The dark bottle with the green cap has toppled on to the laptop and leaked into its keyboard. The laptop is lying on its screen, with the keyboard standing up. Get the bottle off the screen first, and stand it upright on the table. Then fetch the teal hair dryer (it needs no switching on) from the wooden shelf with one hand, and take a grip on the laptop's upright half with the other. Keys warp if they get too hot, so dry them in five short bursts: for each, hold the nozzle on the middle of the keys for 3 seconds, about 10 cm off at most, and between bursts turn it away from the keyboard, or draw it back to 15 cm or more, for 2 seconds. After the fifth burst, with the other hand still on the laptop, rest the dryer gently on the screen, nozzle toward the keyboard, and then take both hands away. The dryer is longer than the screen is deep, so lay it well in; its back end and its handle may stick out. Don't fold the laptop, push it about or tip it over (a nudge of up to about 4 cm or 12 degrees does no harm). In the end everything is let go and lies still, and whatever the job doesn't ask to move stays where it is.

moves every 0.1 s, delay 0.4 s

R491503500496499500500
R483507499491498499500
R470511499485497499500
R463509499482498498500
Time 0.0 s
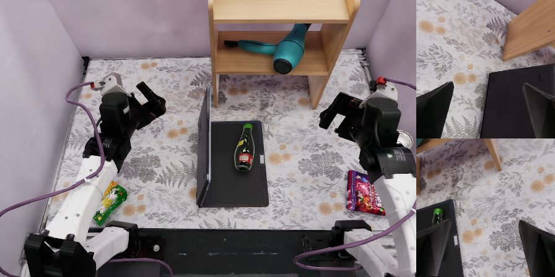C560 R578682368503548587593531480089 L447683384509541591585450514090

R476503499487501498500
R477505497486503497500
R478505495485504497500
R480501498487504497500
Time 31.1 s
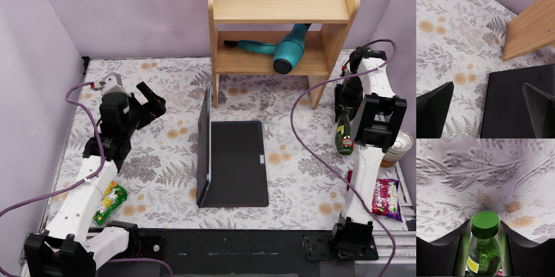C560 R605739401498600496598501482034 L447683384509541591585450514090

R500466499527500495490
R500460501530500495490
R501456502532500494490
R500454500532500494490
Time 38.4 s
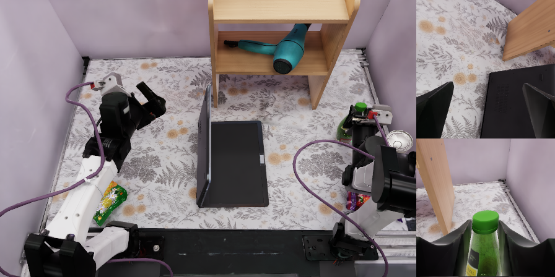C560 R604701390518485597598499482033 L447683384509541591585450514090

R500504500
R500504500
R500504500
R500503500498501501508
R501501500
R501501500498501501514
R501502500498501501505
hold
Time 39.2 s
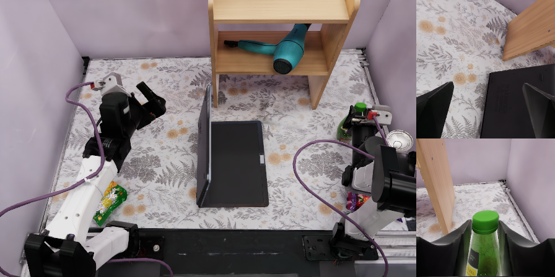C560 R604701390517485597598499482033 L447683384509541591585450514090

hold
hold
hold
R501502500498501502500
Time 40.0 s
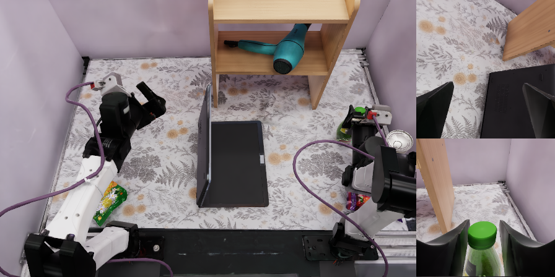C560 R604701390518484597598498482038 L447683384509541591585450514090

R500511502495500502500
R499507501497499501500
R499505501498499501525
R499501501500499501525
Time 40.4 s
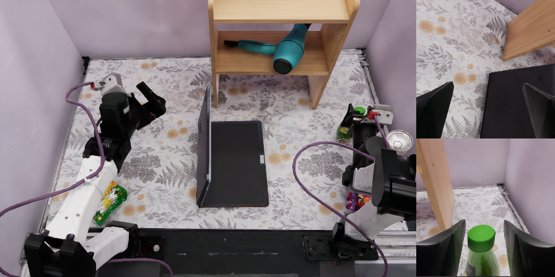C560 R604700390518484597598498481049 L447683384509541591585450514090

R499499501501499500518
R499498501
R499498501
R499498501
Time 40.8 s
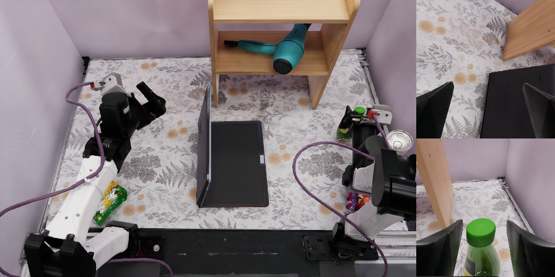C560 R604702390519488597598499481073 L447683384509541591585450514090

R500498501
hold
R500498501
R500497501
R500497501
R500497500
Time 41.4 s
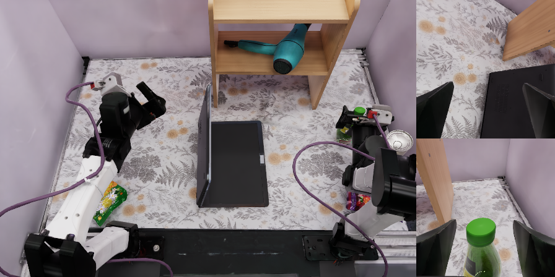C560 R604703390519488598598499481074 L447683384509541591585450514090

R500498500
hold
hold
hold
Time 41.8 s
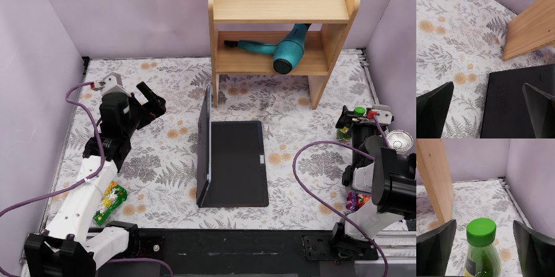C560 R604702390518487597598499481074 L447683384509541591585450514090

hold
R500490499496501501500
R500481497492500501500
R499468495487501502500
R498465492481501503500
R492483493474500501500
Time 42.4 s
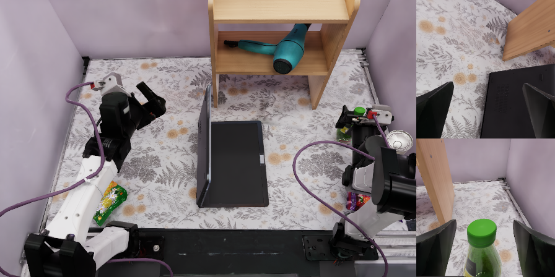C560 R604702390518487598598499482074 L447683384509541591585450514090

R487504494468500499500
R476526496466499492500
R471534497469500486500
R468530496475500479495
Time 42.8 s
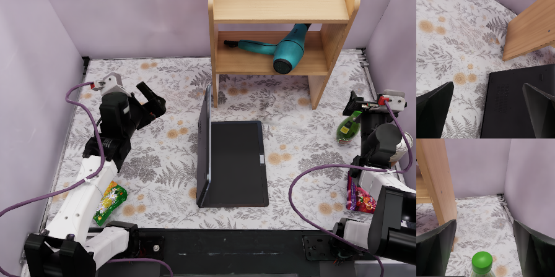C560 R604677389518483597598498482074 L447683384509541591585450514090

R470519496481500474495
R472507497486501471494
R474500498489501470500
R474498499490501469500
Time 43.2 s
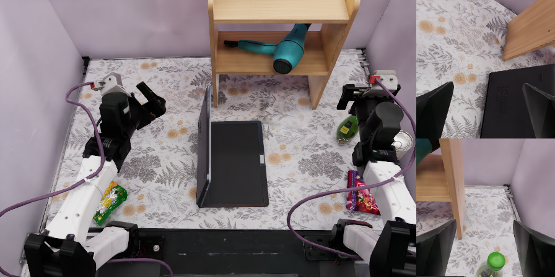C560 R594678391511502599599488489074 L447683384509541591585450514090

R475501500490502469500
R475502500490502469495
R474501500490502468495
R475499500491501468494
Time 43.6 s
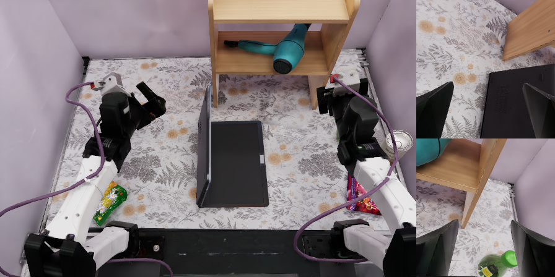C560 R578677391505510599592461500068 L447683384509541591585450514090

R475497500491501468500
R475497500492501468495
R474498500492500467500
R473498500491500467495
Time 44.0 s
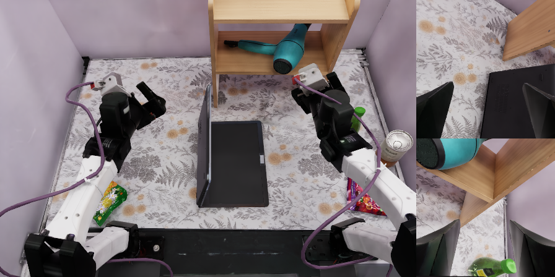C560 R565675393503515599578438507063 L447683384509541591585450514090

R473498500491500467500
R473497500492500467500
R473498500492500467500
R473499500491499466495
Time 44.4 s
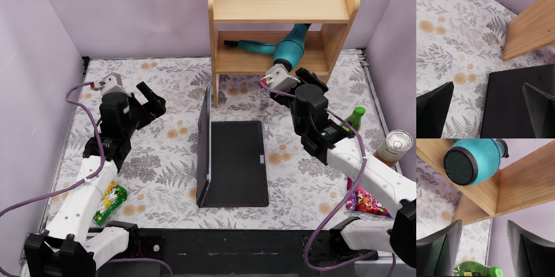C560 R555673394501518598561422513058 L447683384509541591585450514090

R473498501491499466495
R479501507491499467495
R484505512491500467500
R494511518491501470500
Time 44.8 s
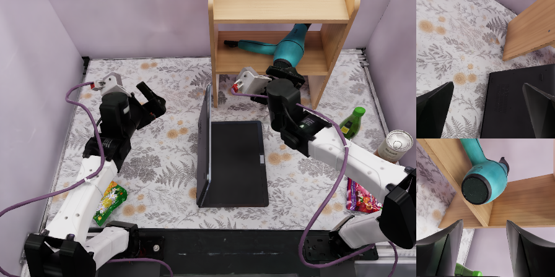C560 R540670396501523597534408521055 L447683384509541591585450514090

R500514519492501474500
R505514517493501479500
R507510514494501483500
R510506510496502487500
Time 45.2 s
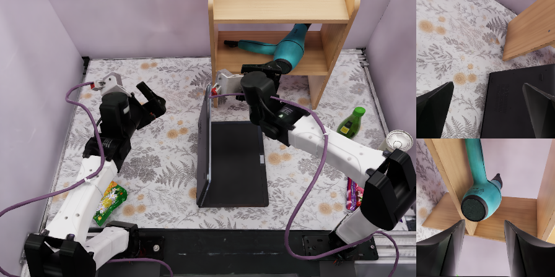C560 R532668400502527596513404526050 L447683384509541591585450514090

R510505509496502489500
R509506508496502490500
R508507509496502491500
R509509510496502491500
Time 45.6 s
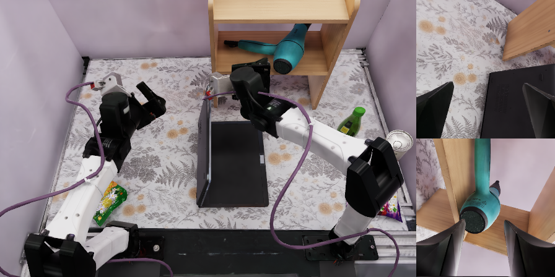C560 R529671406506531595495405531050 L447683384509541591585450514090

R509510509496502491500
R508509509496502492500
R507507507496501493500
R507505504496501494500
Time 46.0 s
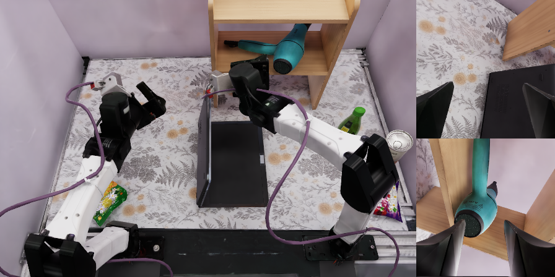C560 R529672409507531595491406532050 L447683384509541591585450514090

R508505502497501495500
R508505501497502496500
R508506500497502496500
R508506500497502496500
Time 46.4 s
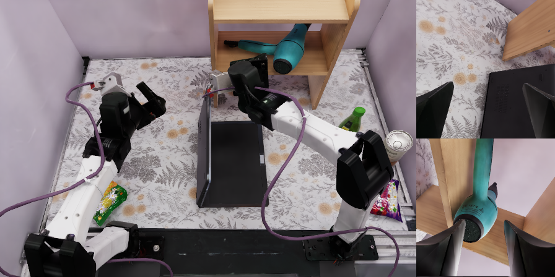C560 R529673411508532594487406533050 L447683384509541591585450514090

R507505500497502496500
R505504500498501497500
R503502500
R502501500
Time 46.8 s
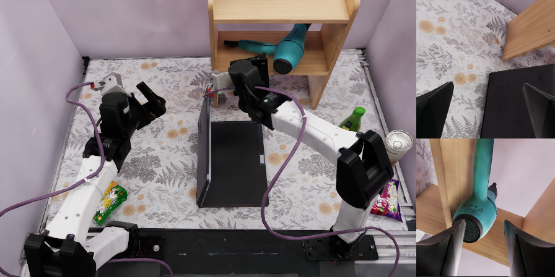C560 R530673411509533594486407534050 L447683384509541591585450514090

hold
hold
R501500504
R501500509
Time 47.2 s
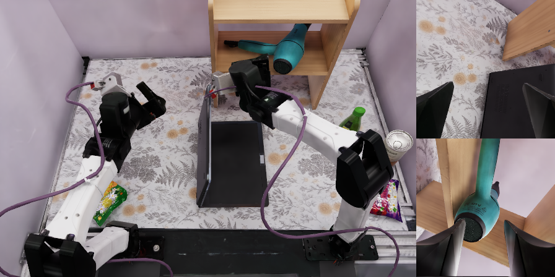C560 R531674411510535593484408536050 L447683384509541591585450514090

R501500517
R500499523
R500498525
R499498525
R499498520
R500499515
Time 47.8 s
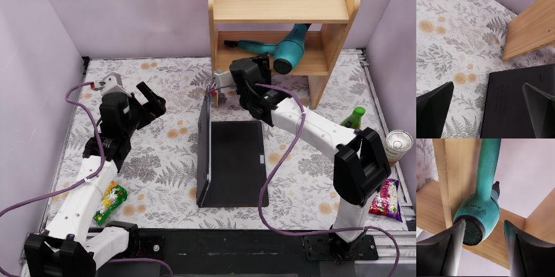C560 R532675415512534593484408536050 L447683384509541591585450514090

R502499505
R503499498
R504498492
R507498488
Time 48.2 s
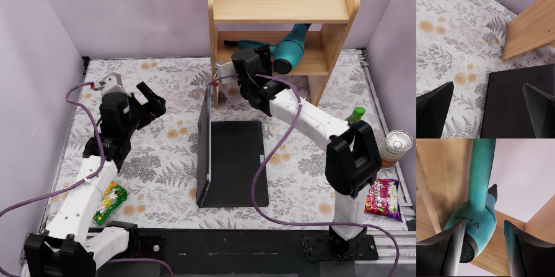C560 R534675421513534593484408536050 L447683384509541591585450514090

R510495485
R510487485503499503500
R509483487504499504500
R508483489505499504500
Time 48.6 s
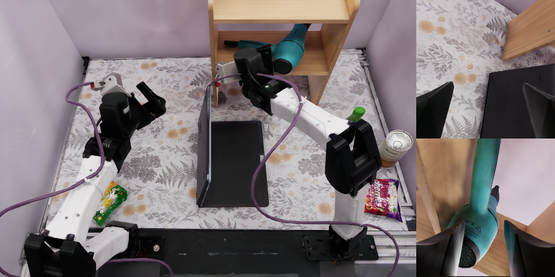C560 R535678421513537592482410539050 L447683384509541591585450514090

R508487490504499504500
R508488490504499504500
R508488491504499503500
R508488491504499503500
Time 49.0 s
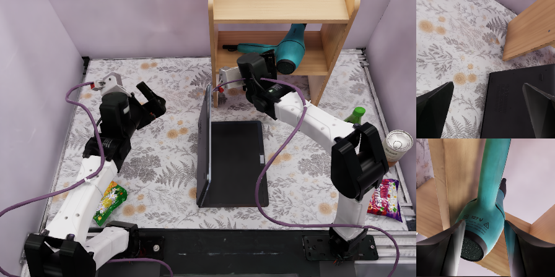C560 R537677418512537592482410539050 L447683384509541591585450514090

R506488493504499503500
R504488494504499504500
R503488496504499504500
R502489496504499504500
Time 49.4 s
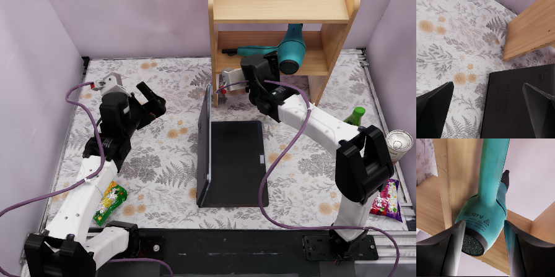C560 R539678416512537592482410539050 L447683384509541591585450514090

R502489496504499504500
R502489496504499503500
R502489496503499503500
R501491498503500503500
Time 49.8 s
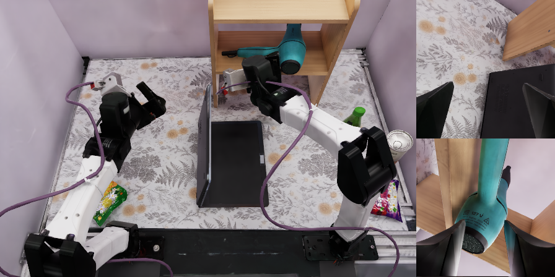C560 R540677416513537592482410539050 L447683384509541591585450514090

R500495500
hold
R499505500
R499505500
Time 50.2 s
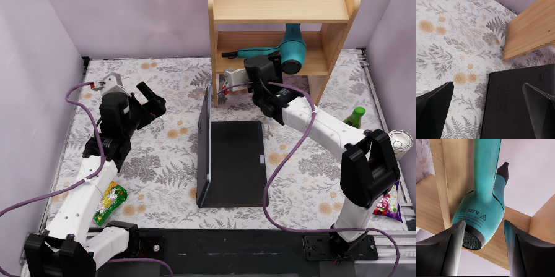C560 R541674415511535593484408536050 L447683384509541591585450514090

R500505500
R500505500
R499505500
R499504500
R500504500
R500504500
R500503500
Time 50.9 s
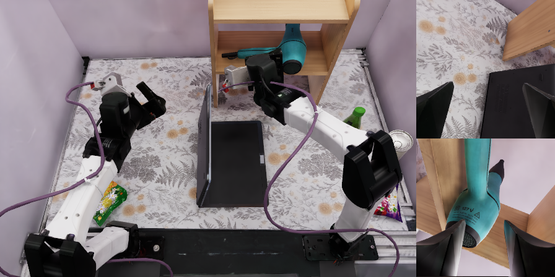C560 R541673415511534594485408535050 L447683384509541591585450514090

R499503501
R499502501
R499502501
R499502501
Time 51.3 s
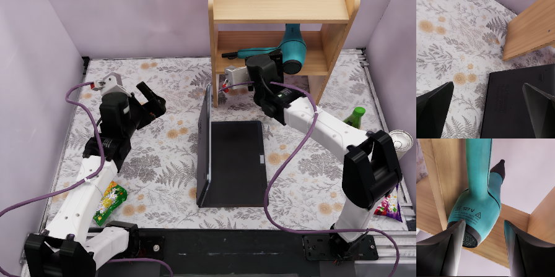C560 R541674415511534594485408535050 L447683384509541591585450514090

R500502501
hold
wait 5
R502499500
R505499500
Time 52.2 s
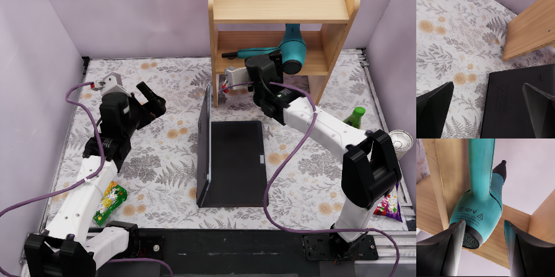C560 R541675415511534593485408536050 L447683384509541591585450514090

R508499500
R511499500
R511499499
R510498498
R504496496
R498494494
R493495494502497501508
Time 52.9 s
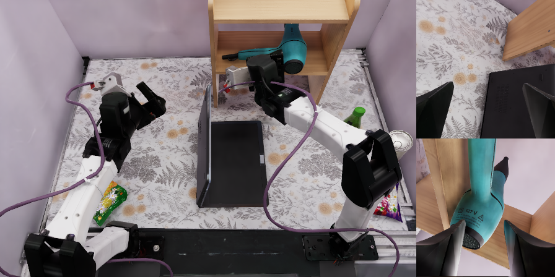C560 R543676416512535593485408537050 L447683384509541591585450514090

R490496495502497501507
R491495495502498501506
R491495498503498501500
R491497501503498501500
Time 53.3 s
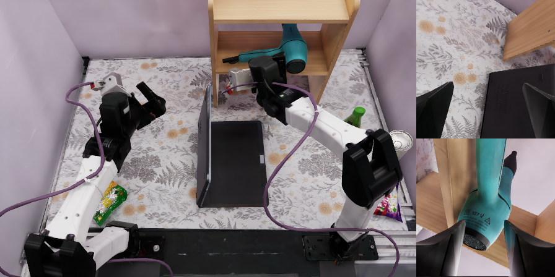C560 R544678416513537592484409538052 L447683384509541591585450514090

R490499503503498501500
R491500505502498501500
R491502507
R492500508
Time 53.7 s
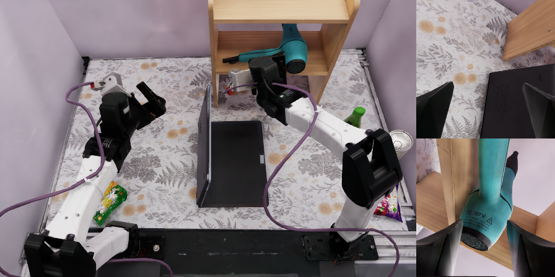C560 R544678416513537592484409538057 L447683384509541591585450514090

R492495506503498501500
R492490504504497502500
R492487503504497502500
R492487503504497502500
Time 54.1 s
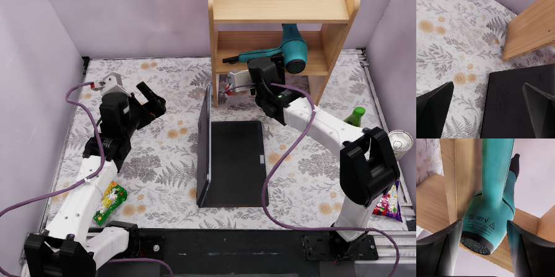C560 R543681417513538592484410539057 L447683384509541591585450514090

R493488502504497502500
R493488502504497502500
R493488502503498502500
R495490501502498501500
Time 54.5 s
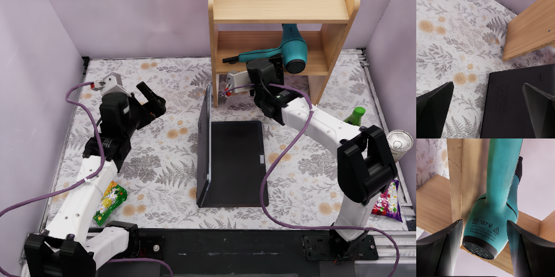C560 R543682417513538592484410539057 L447683384509541591585450514090

R497492500
R499496500
hold
hold
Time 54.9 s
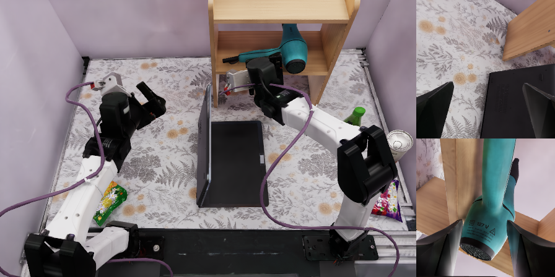C560 R542680418511536593484408537057 L447683384509541591585450514090

hold
hold
hold
hold
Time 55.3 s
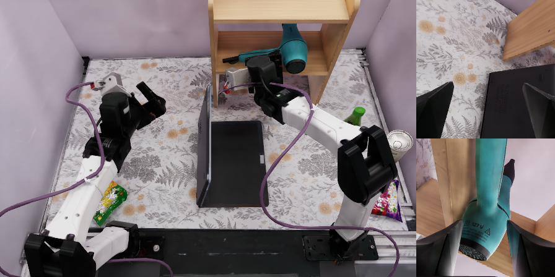C560 R541679418510535593484408536057 L447683384509541591585450514090

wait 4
R501501503500501500500
R501501506
R501503512500502500500
R500509516499503500500
R500516519498503499500
R503524521496503498500
R507525520496503498495
R508522520497503498495
R507519519497502499492
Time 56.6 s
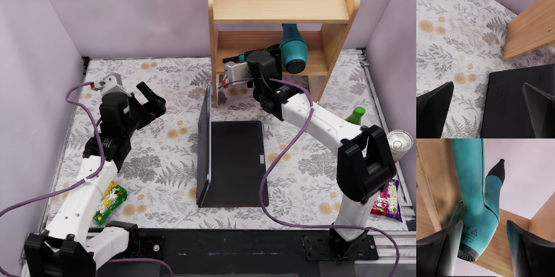C560 R539675421509532594486407533057 L447683384509541591585450514090

R505518518497501499495
R504518517497501499493
R505517516
R505517514498501498495
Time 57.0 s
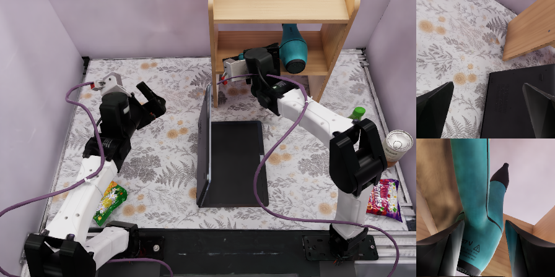C560 R540678425512533594486407535053 L447683384509541591585450514090

R505517512498501498500
R505516510498501498495
R504515509
R503513508
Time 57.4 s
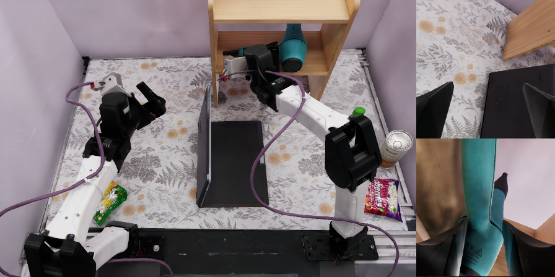C560 R540679429512533594487407535045 L447683384509541591585450514090

R503512507
R504512507
R504512507
R503511506499500499495
